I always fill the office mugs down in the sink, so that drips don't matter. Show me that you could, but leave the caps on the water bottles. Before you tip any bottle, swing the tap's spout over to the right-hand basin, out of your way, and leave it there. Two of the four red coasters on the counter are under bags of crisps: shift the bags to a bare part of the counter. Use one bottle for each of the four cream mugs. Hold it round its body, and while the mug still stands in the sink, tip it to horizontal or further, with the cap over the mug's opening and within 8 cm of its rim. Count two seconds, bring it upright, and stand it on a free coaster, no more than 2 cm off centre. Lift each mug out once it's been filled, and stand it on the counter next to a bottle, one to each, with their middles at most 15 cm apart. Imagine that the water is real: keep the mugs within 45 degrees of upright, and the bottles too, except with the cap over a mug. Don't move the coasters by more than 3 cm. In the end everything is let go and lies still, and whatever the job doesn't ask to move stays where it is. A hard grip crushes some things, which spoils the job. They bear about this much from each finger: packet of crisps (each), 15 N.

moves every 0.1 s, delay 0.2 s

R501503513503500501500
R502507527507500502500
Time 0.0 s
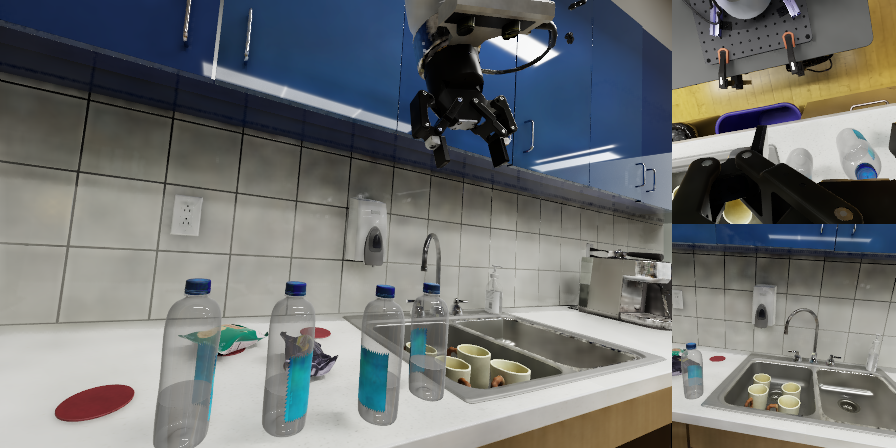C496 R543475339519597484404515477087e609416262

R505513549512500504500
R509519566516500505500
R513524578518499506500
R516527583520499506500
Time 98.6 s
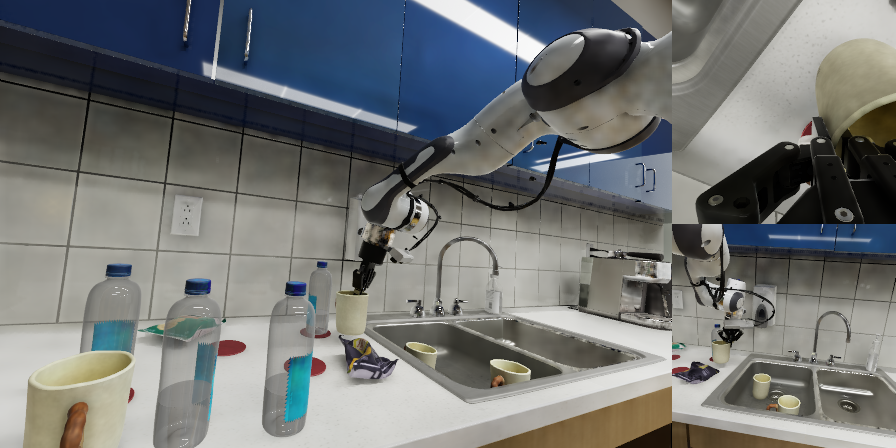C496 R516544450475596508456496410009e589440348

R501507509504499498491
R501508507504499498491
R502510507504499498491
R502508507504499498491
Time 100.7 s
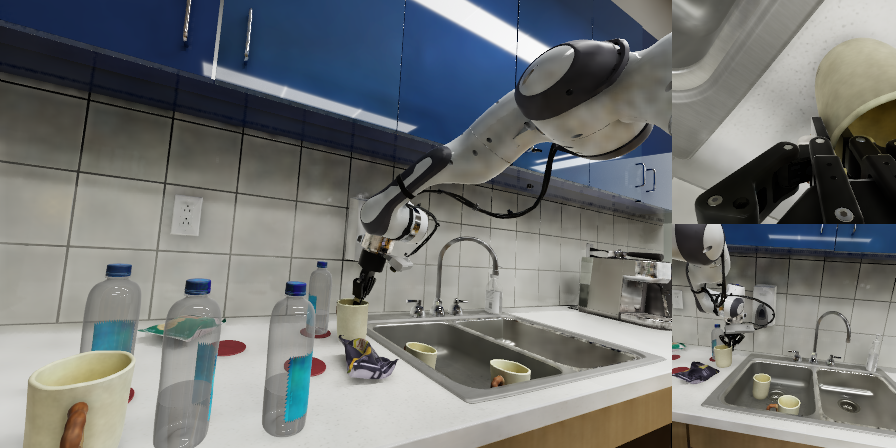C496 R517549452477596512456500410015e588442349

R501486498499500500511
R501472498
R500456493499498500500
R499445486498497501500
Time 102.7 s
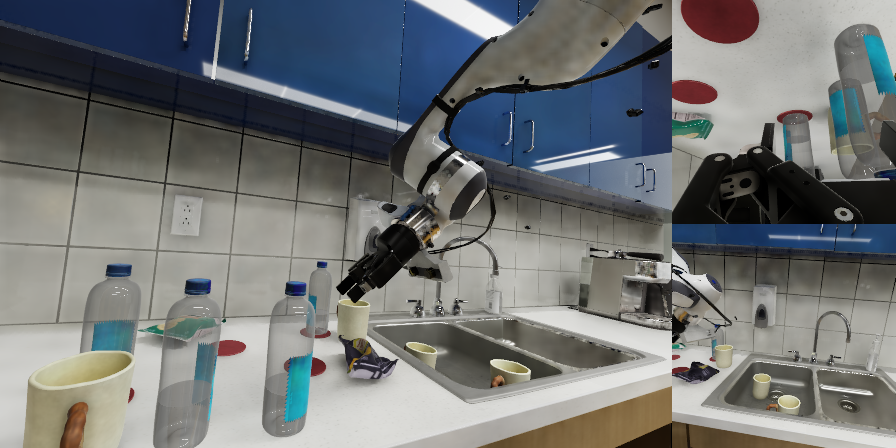C496 R502527374431569479526496403080e590414301

R492487470501490510500
R493487484502494508500
R493487493502497507500
R493487496502498507500
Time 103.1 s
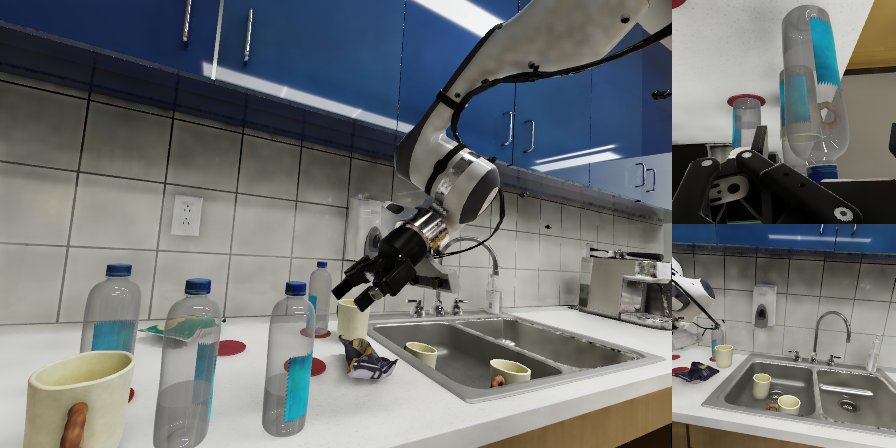C496 R502527360430564469538496408087e587413293

R493488496501498506500
R493488496501497506500
R494490497501498505500
R495493499501499503500
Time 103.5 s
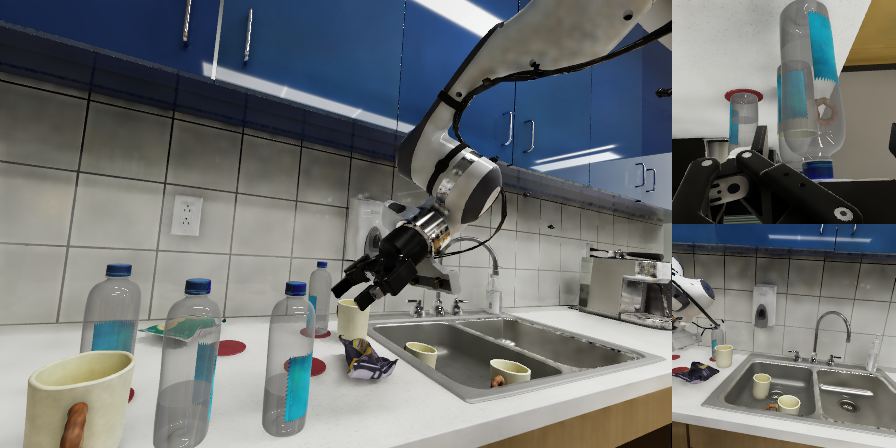C496 R501526359428562468539498408087e587413292

R497496500
R499498500
hold
hold
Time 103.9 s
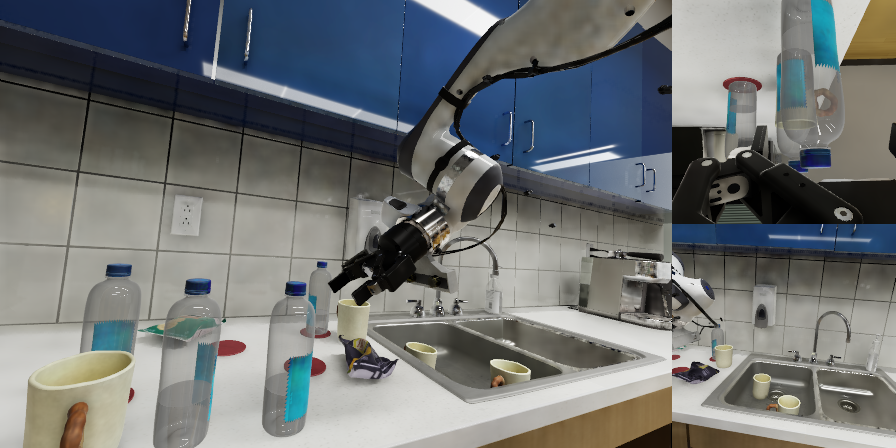C496 R500524359427560468540500408087e586413291

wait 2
R491508498
R482515495
R471524491
R463532490
R460533489
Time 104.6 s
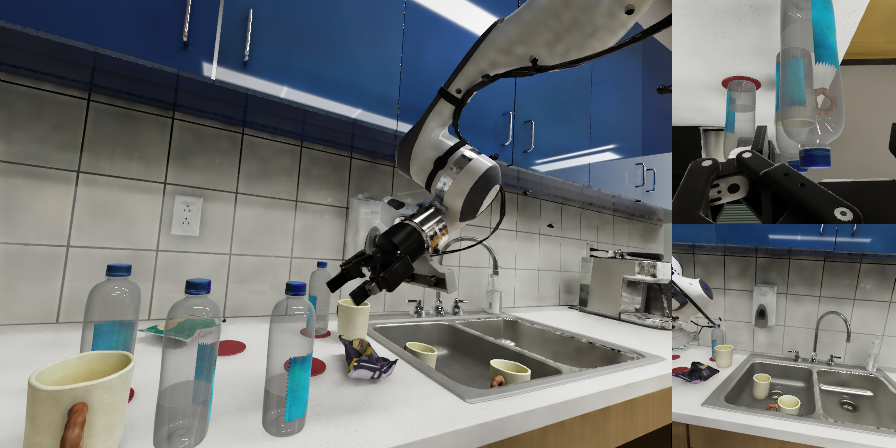C496 R498525358427560468540500409087e586413292

R460530491
R463524494
R465520497499500503500
R470516499499501503500
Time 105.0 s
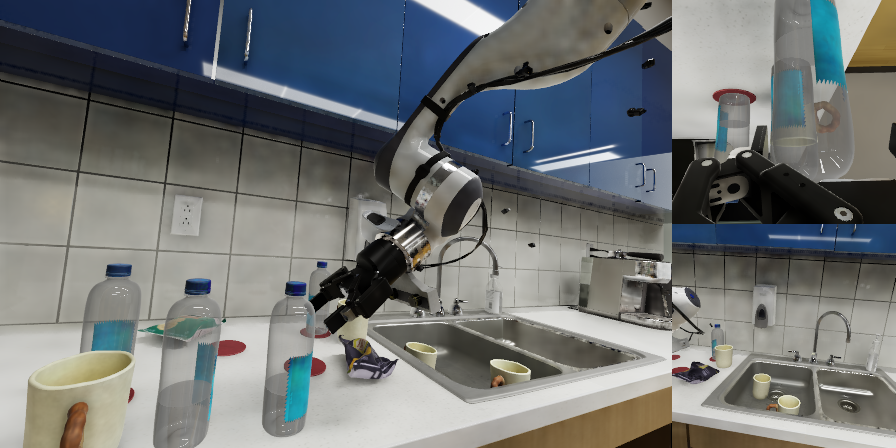C496 R490534352429562468541499409087e589414302

R474513500
R480509501
R484505503
R487503504
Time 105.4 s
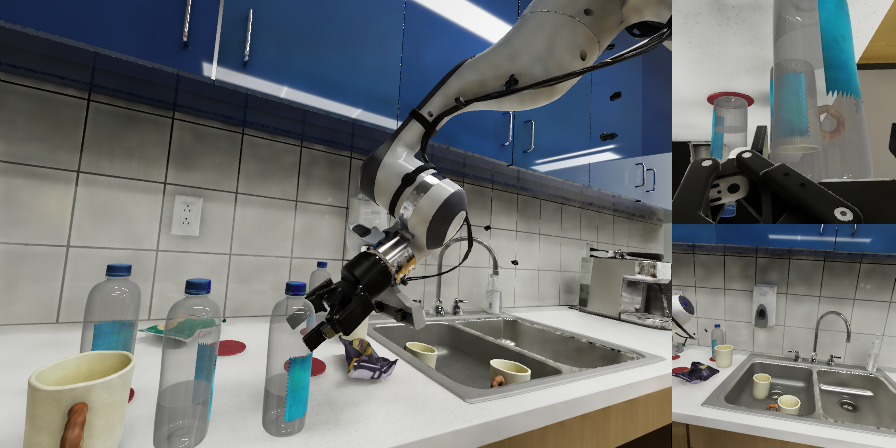C496 R484539350428561467541499409087e591417312

R489502504
R490501504
R491501504
R492500504
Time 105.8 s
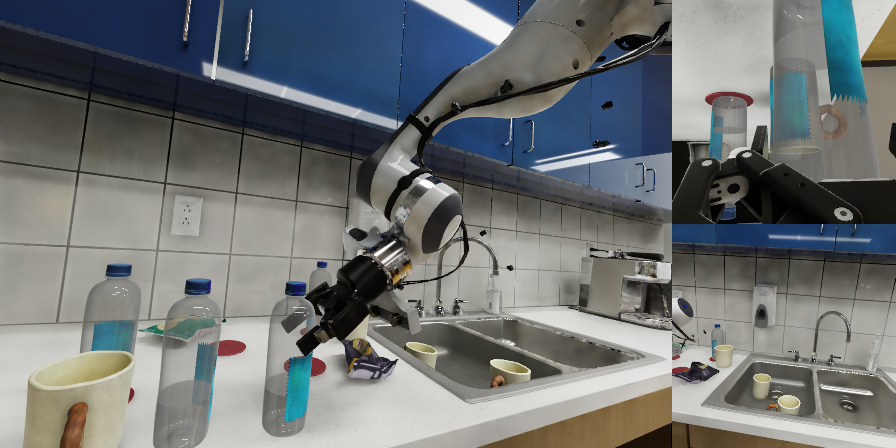C496 R483540350428560466541498409087e591418315

R492500504
R492500504
R493500503
R495500501
R498500500
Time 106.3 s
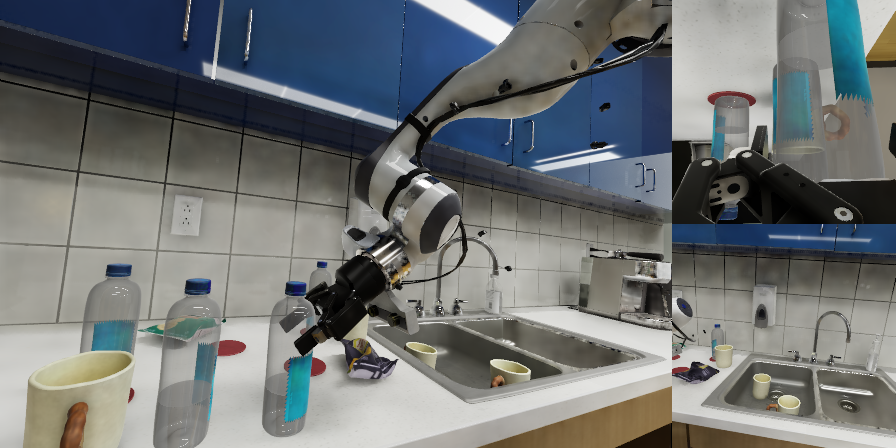C496 R482540350427560468540499408087e591418316

R500500500500500500460
R502499500500500500460
R502499500500500500460
R502499500501500500460
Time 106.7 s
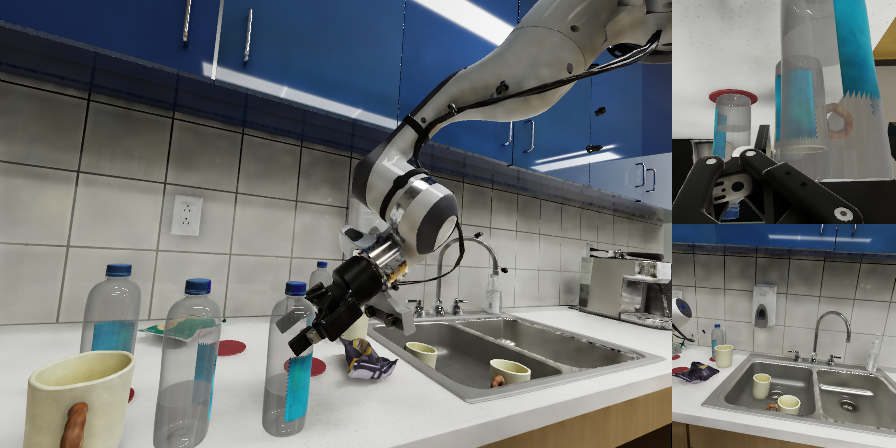C496 R480540350427560468540499408079e591418318

R502499500501500500460
R503499499500500500460
R503485499500500500460
R503471499
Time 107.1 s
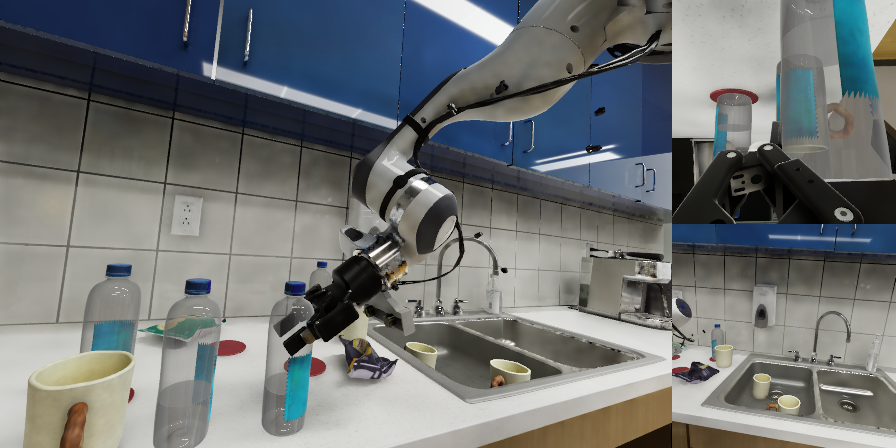C496 R480540350427560468540500408067e591418317

R503461499
R504455499
R505465499
R506477497500500496490
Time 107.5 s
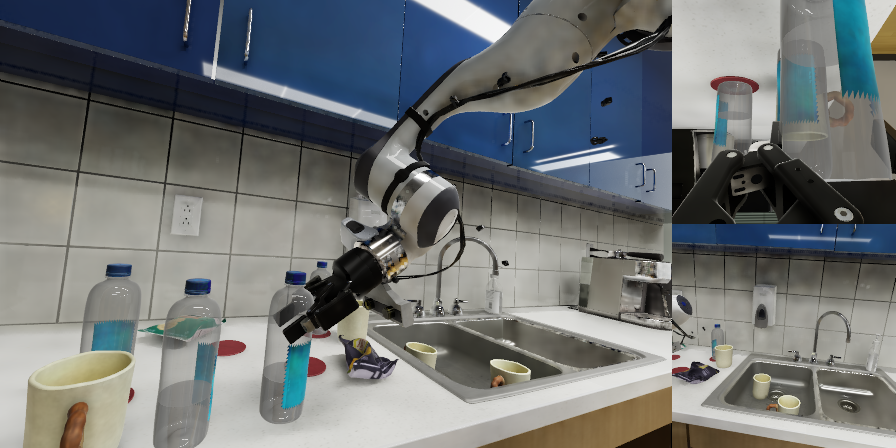C496 R480534351425558467540501409067e591417313

R506487497500500497490
R506493496498500497490
R506496497497500498490
R506497496497501498490
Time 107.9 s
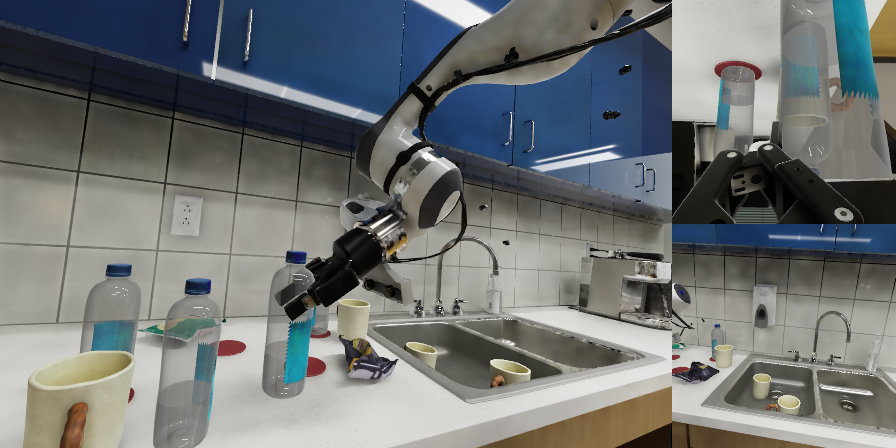C496 R479528351426560469541503409067e588414303

R506498497
R505498498
R503499499
hold
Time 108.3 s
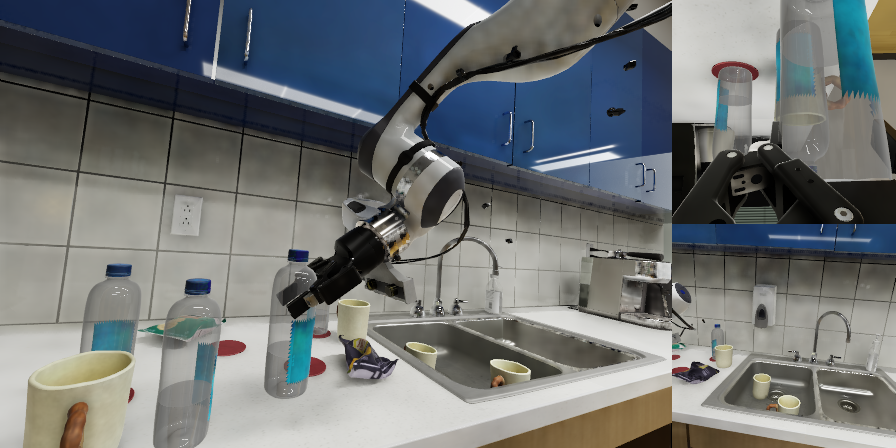C496 R480527350426559468540500408067e588414301

hold
hold
hold
hold
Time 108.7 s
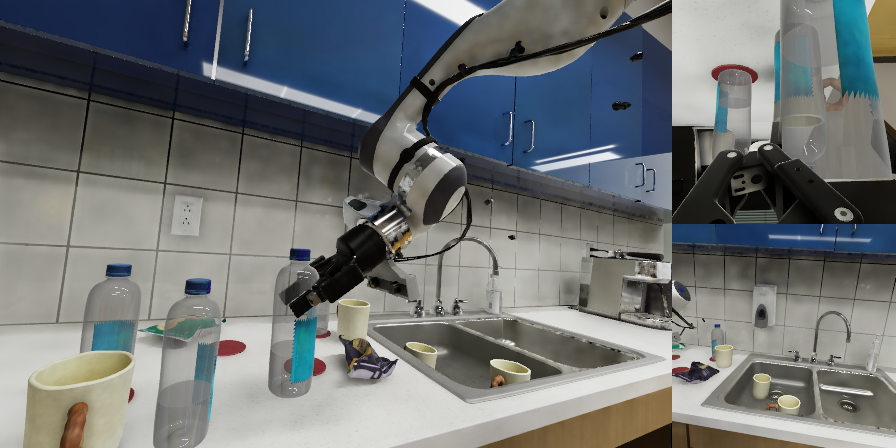C496 R481527350427561468540500408067e587414298

hold
R507494509500499500490
R515487518501499499490
R531478535502499497490
R542470550503500495490
R551468560503502493490
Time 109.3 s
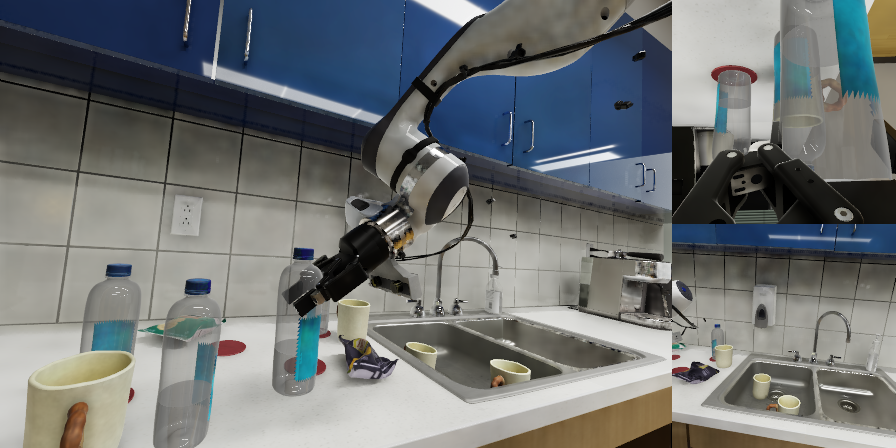C496 R484526352428561468541499409067e587414298

R555469564504503493490
R557474565504503492490
R558479565504503492490
R558486565503504492490
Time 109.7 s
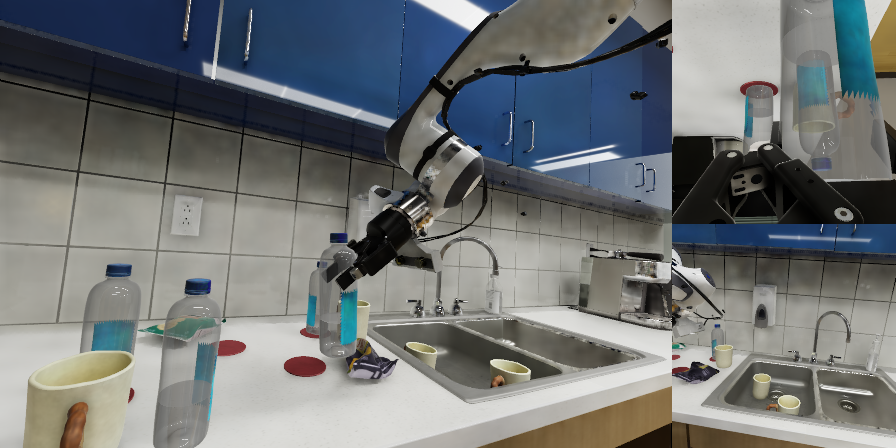C496 R499519369431567471539500408067e588413295

R557491566502505493490
R556497567502505493490
R555502569501505494490
R554506572501505494490
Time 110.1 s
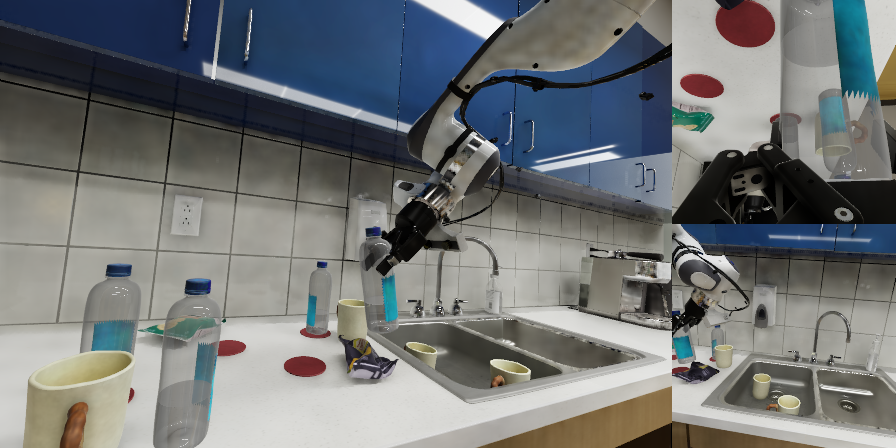C496 R518515387438575478534501406067e591413299

R553510575501505495490
R551515578502505495490
R549519581502505495490
R547523583502504495490
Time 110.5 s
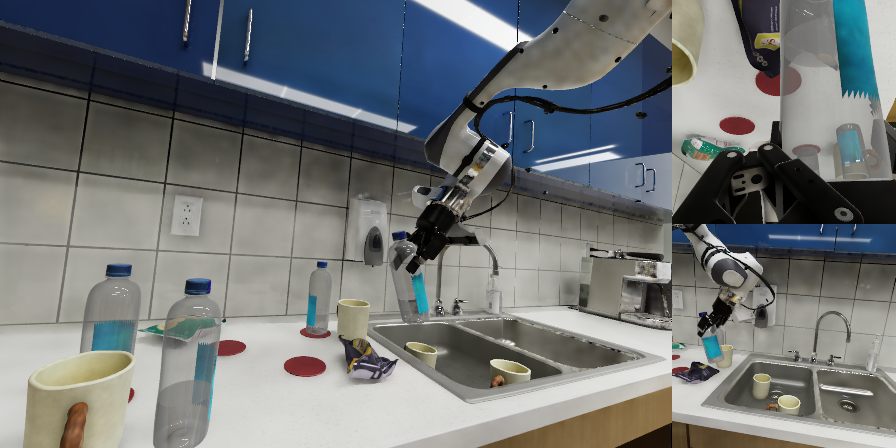C496 R537515405444581482529499404067e599415309

R545526584502503495490
R543530585502502496490
R541534585502502496490
R539538584502501495490
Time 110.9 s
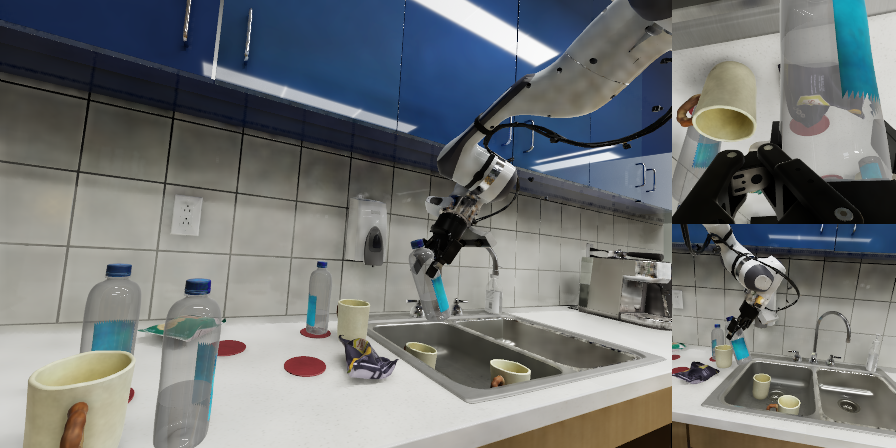C496 R555519425450586486525499403067e608420323

R539542583501500494490
R534542571502499488490
R530542561503499483490
R521538543504499477490
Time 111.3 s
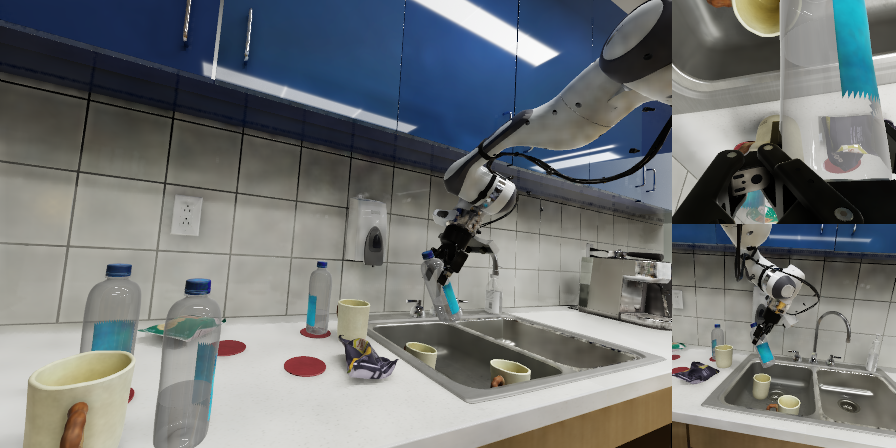C496 R570526446456589491523501403067e614431338

R514533529505499473490
R510530519507499470490
R509529515508499469490
R509531513509499469490
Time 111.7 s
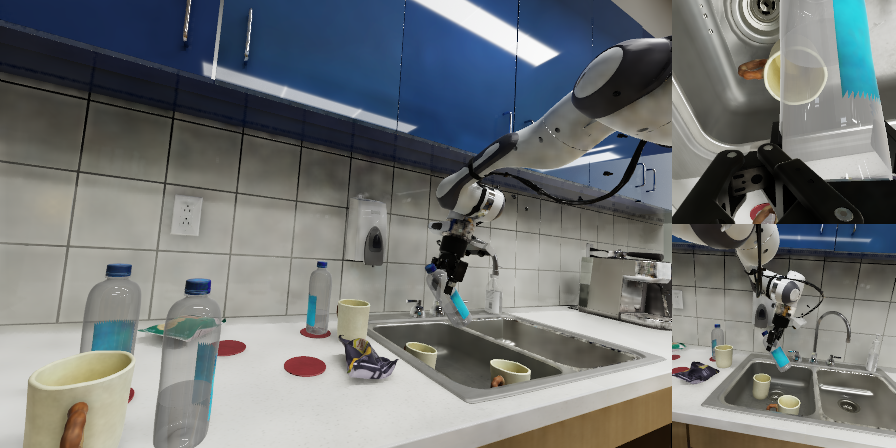C496 R579535457477597493523499403067e612438347

R511533511510499469490
R511536509510498469490
R510539507510498469490
R507541506509497469490
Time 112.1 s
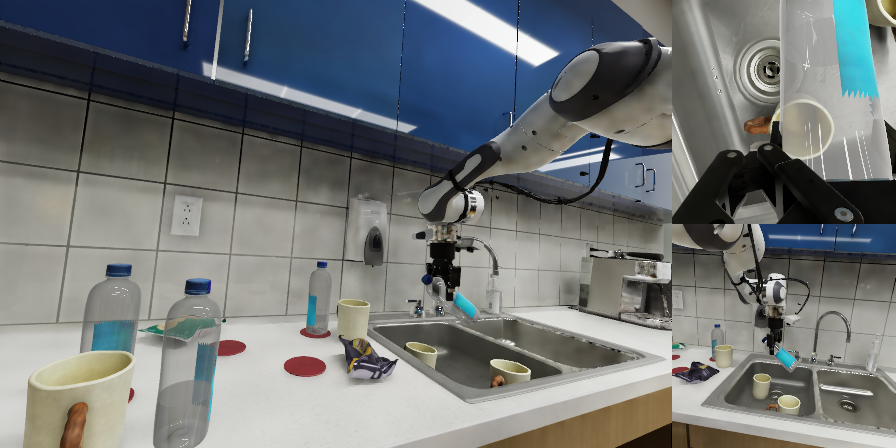C496 R584540460509600500522498402067e603439348

R504542506509497469490
R501544506509496469490
R500544505508496469490
R499542504507496470490
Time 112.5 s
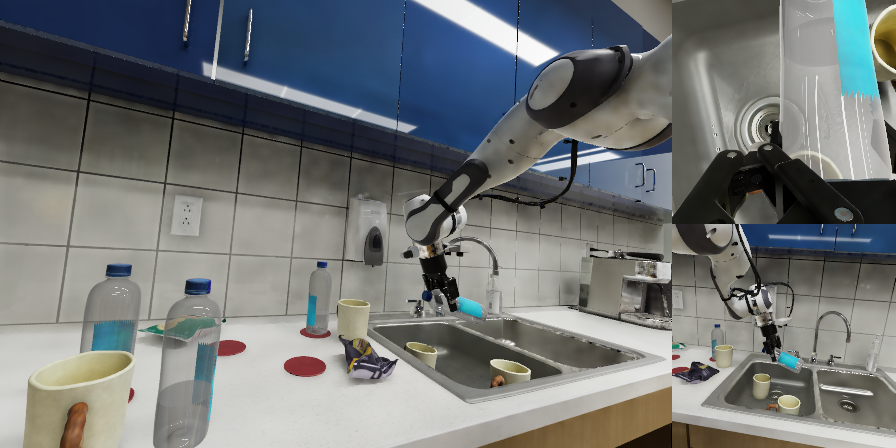C496 R588547461540591508521499402067e594442350

R499539504507497471490
R498532506506497476490
R497527508504496480490
R496519509503496487490
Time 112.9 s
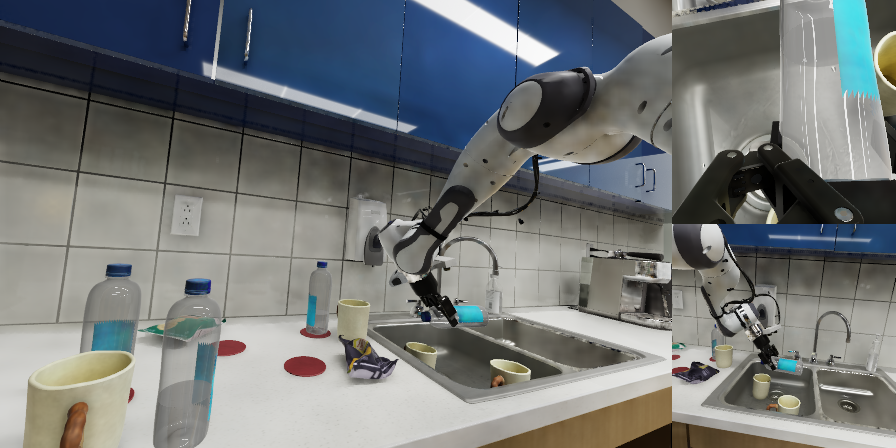C496 R589557460563576514521500402067e585448352

R496514509501496491490
R495511507501496494490
R495509506500496496490
R494510504500496496490
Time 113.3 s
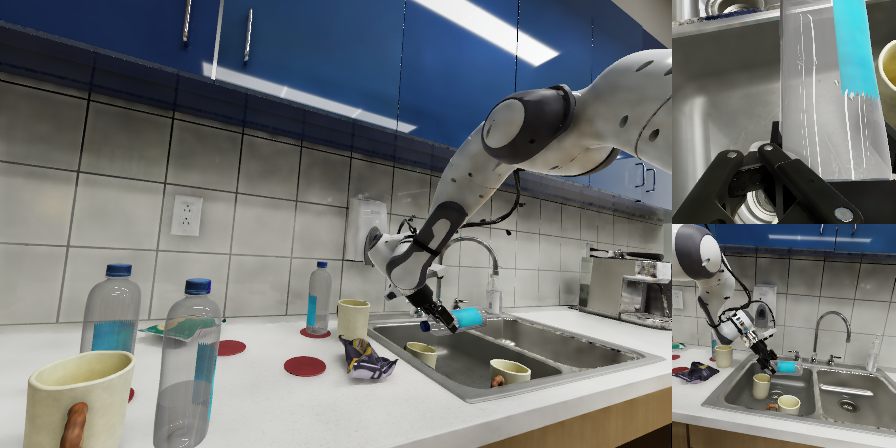C496 R590560461571568516521501402067e580453354

R493511503500496496490
R493512502499497497490
R494510502500498498490
R497506502
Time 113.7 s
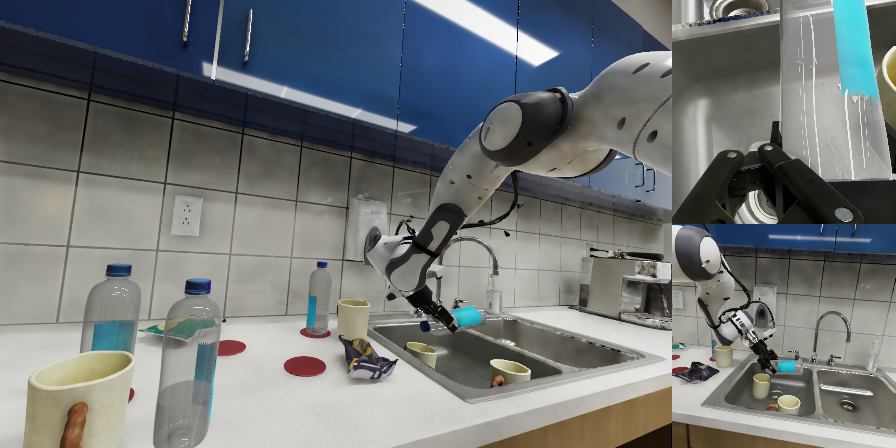C496 R590560462572567517523500403067e579454355

R501501502
R502498502
R502497501
hold
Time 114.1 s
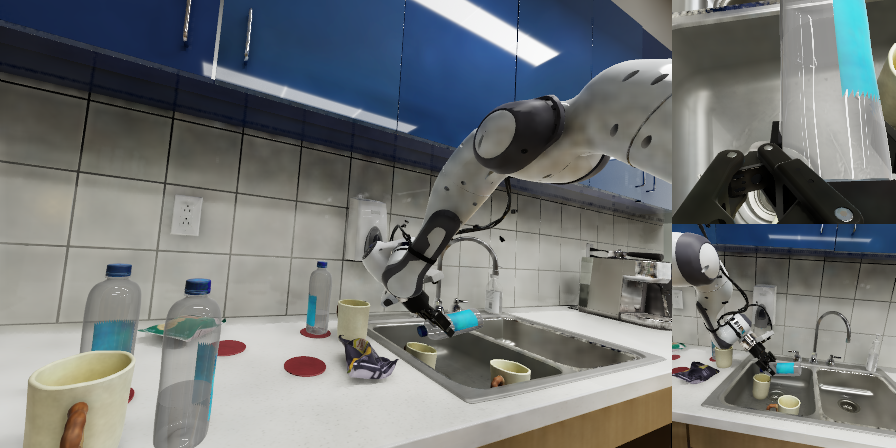C496 R588563462573565518524500403067e577456355

hold
R500500497
R500500497
R500500497
R500500497
R500500497
R500500497
R500500497
R499500497
R499500497
R499500498
hold
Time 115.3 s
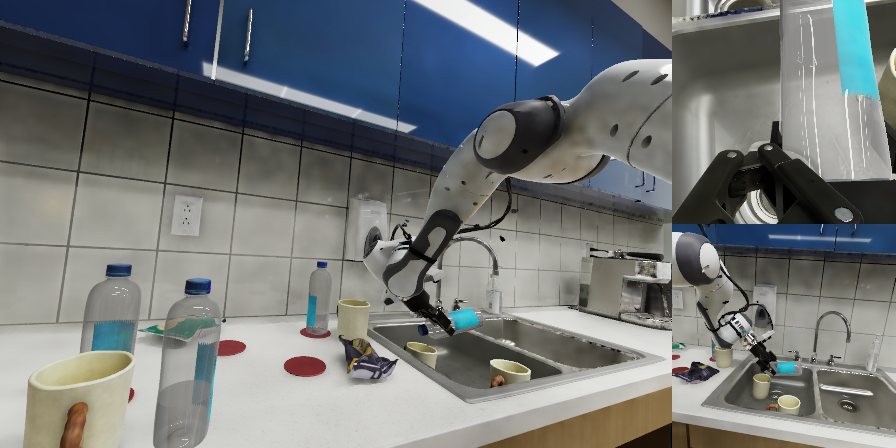C496 R589562463574565518524500403067e577456355

hold
hold
hold
hold
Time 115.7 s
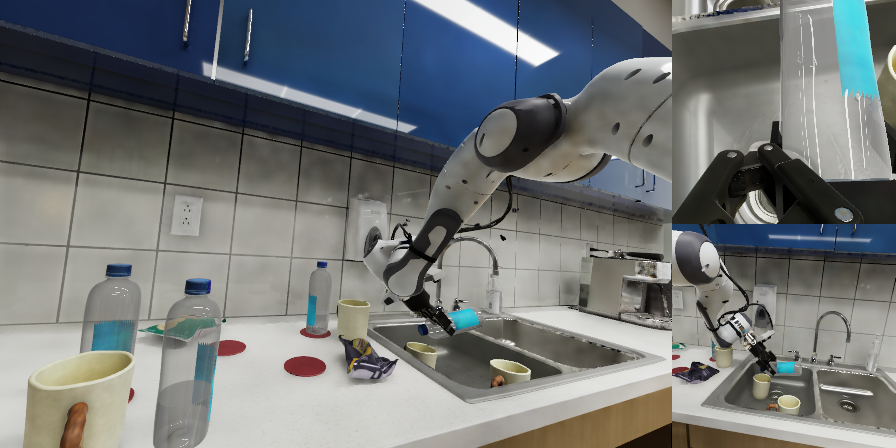C496 R589562462573566518524500403067e578456355

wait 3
R499496500498500505490
R498491500497500509490
R498481499495500517490
R498473498493499523490
R497467497492499527490
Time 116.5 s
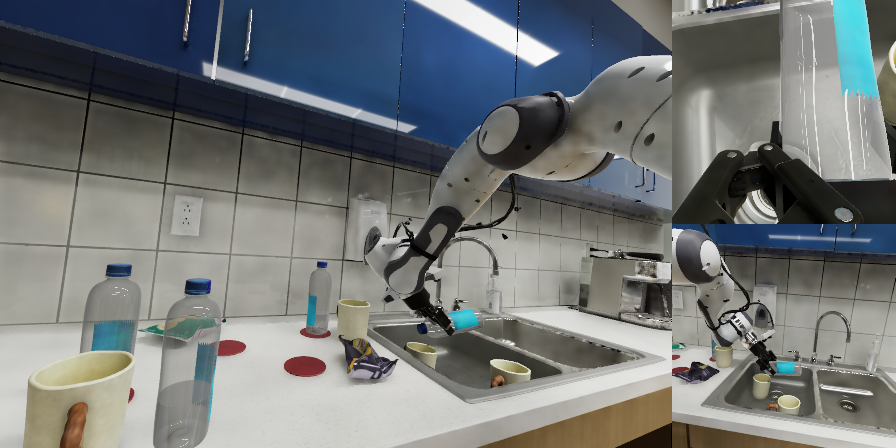C496 R588562462570569517523501403067e580454355

R497464495492499529490
R494466493492498530490
R491469493492498530490
R488473492492497531490
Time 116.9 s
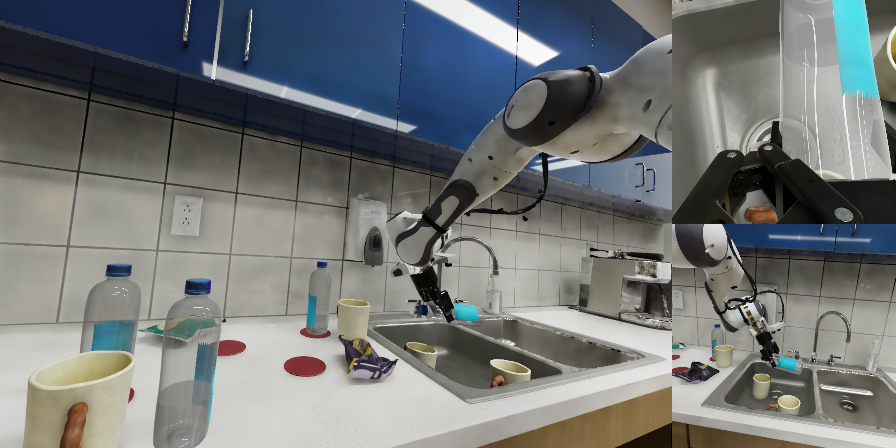C496 R587552463549586512522501402067e589446352

R486476493492497531490
R485479494492497531490
R484480496492498531490
R483482496492498531490
